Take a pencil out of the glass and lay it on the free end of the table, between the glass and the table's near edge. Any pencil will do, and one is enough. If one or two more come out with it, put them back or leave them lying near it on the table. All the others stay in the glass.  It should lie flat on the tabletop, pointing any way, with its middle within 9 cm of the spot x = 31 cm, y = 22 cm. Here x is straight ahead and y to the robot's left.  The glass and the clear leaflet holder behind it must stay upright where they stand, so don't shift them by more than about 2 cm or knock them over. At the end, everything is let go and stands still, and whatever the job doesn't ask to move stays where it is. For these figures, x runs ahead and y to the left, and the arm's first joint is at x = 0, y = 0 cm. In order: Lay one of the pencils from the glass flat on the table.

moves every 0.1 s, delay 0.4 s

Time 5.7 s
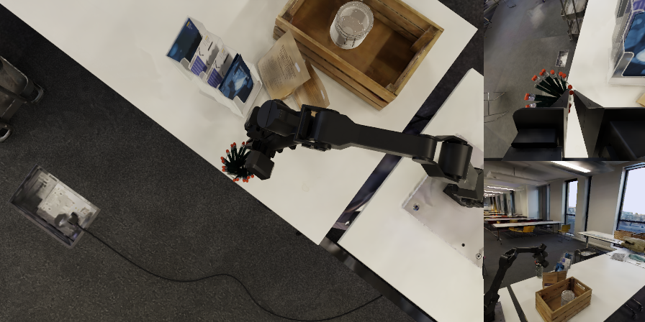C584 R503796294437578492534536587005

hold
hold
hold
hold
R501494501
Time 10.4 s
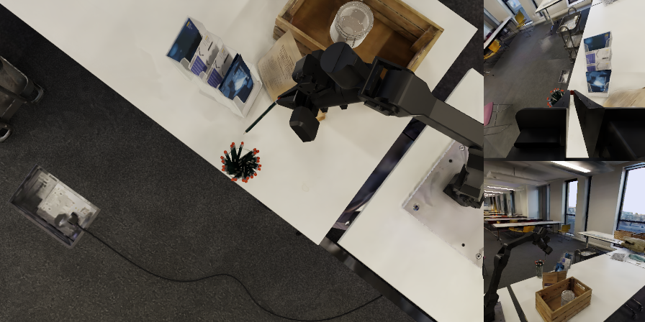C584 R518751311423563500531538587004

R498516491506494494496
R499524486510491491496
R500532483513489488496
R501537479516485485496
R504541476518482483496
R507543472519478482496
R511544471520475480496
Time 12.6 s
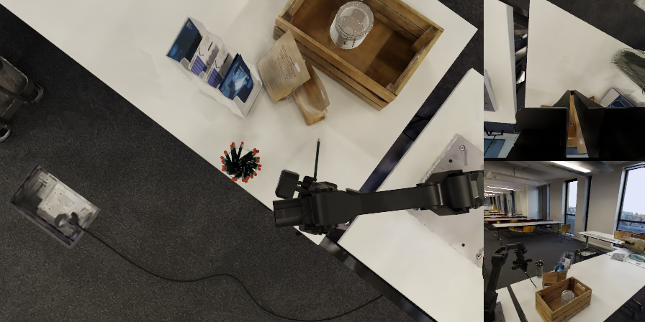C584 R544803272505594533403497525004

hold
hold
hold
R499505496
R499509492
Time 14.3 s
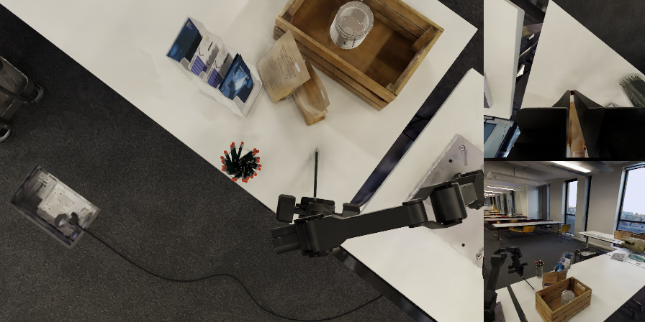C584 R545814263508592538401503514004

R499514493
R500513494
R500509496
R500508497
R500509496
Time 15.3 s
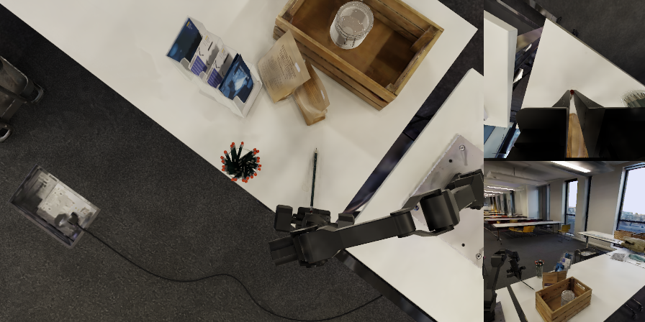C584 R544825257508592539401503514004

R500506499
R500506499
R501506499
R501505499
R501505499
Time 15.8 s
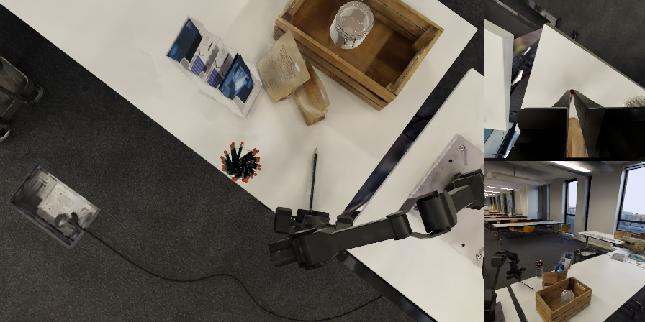C584 R544829256508592539401503514004

R500505499
R500505499
R500506499
R501505499
R501505499
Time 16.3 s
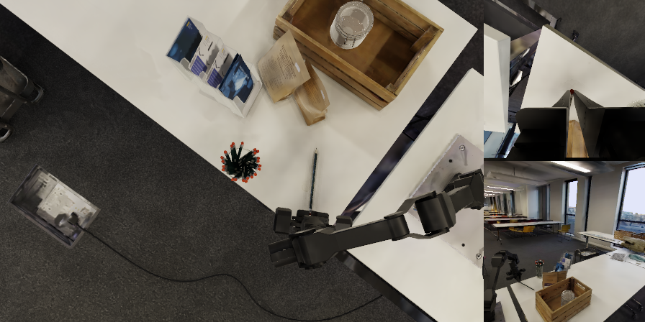C584 R544831256508592539401503514004

R500505499
R500505499
R500504499
R501503499
hold
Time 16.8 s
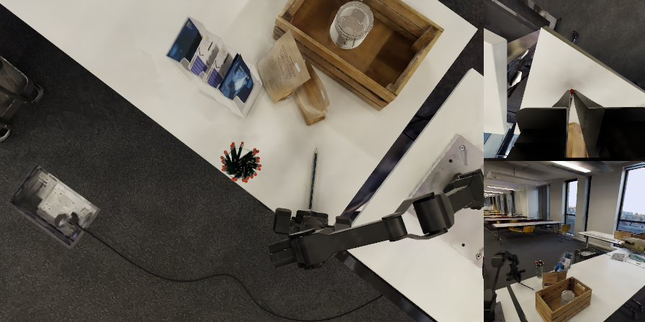C584 R544833256508592539401503514004

hold
hold
R500499501500500500518
R501499500500500500518
R500497500500500500526
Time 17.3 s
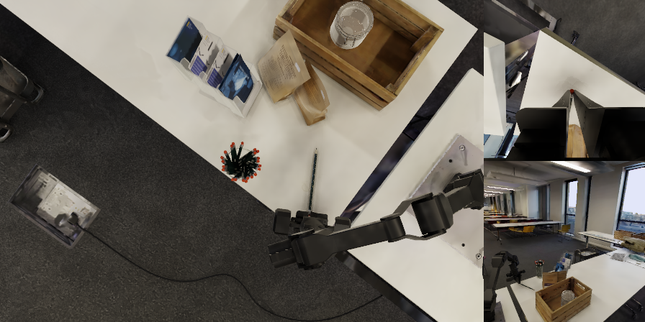C584 R544835255508592539401503514004

R500495500500500500508
R500490500500500500515
R500486500500500500509
R499484500500500500506
R499485500
R500485500500500500507
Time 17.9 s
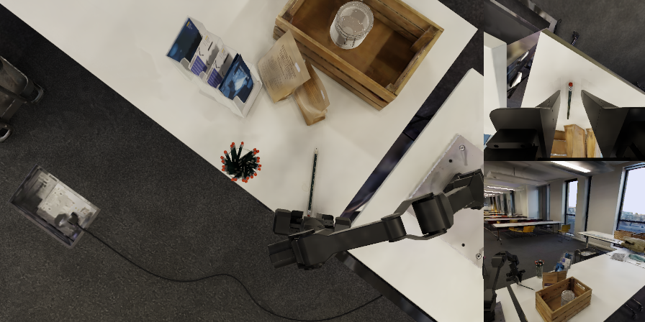C584 R544834255508592538401503514034

R500484500500500501508
R500484500500500501505
R500485500
R500484500
R500484500
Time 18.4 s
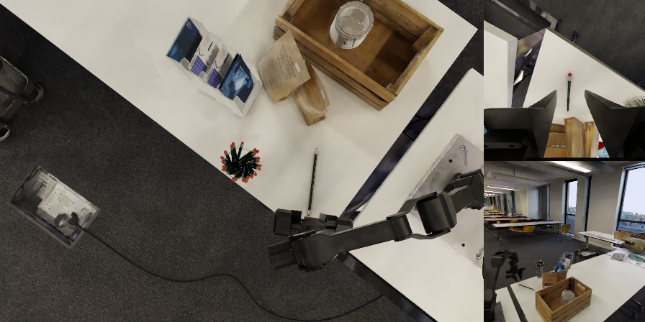C584 R544826255509592538401503514047

R499490500
R500497500
hold
hold
hold
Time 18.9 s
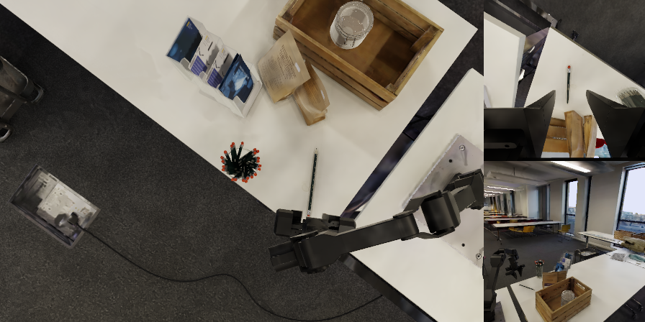C584 R544819255508592538401503514050

hold
hold
hold
hold
hold
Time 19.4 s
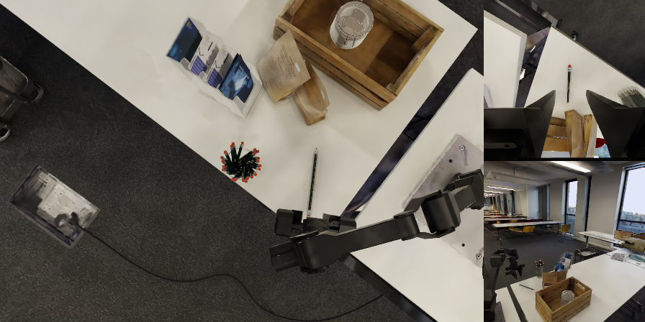C584 R544819255509592538401503514050

hold
hold
hold
hold
hold
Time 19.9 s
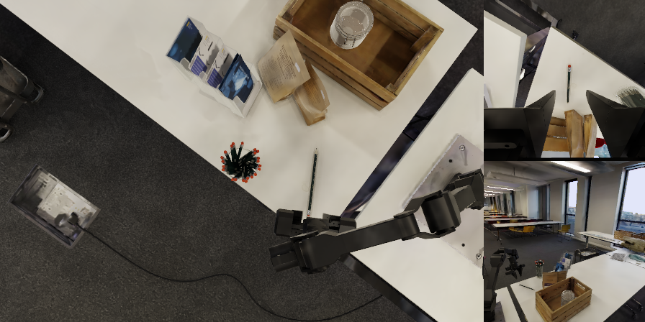C584 R544819255509592538401503514050

hold
hold
hold
hold
hold
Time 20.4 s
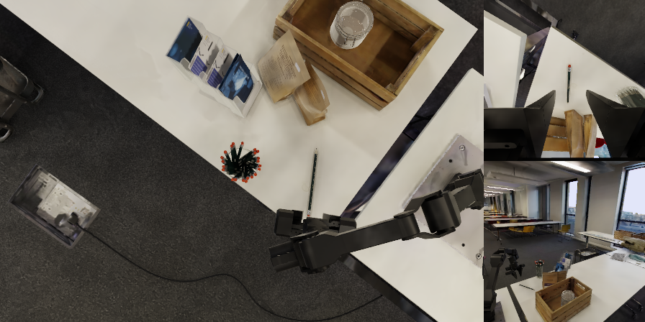C584 R544819255509592538401503514050

done
